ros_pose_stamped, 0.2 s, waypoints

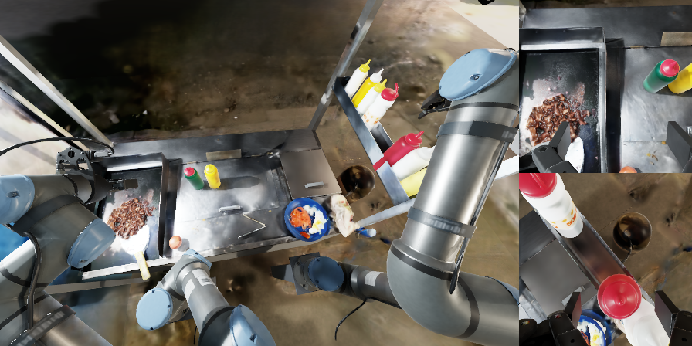R 376 -633 610, 27 -21 -94, -61 -79 0, 70. L 374 365 420, 49 1 -87, -1 -100 -1, 88. Camera 67 3 982, 46 -15 -88, -17 -98 8
right_pose: {position: {x: 0.3757, y: -0.6326, z: 0.6105}, orientation: {x: 0.932, y: -0.318, z: 0.161, w: 0.057}}
right_gripper: {position: 0.0696}
left_pose: {position: {x: 0.3737, y: 0.3646, z: 0.4198}, orientation: {x: -0.967, y: 0.008, z: -0.256, w: 0.005}}
left_gripper: {position: 0.0876}

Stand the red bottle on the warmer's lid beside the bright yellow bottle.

right_pose: {position: {x: 0.3711, y: -0.6342, z: 0.5965}, orientation: {x: 0.945, y: -0.280, z: 0.163, w: 0.049}}
right_gripper: {position: 0.0699}
